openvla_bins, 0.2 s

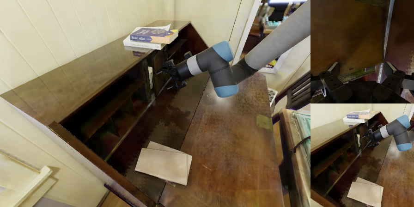R 40 -115 623, -72 24 65, 58 71 39, 85. Camera 444, -7 -72 -69

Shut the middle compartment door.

121 126 131 128 130 129 254
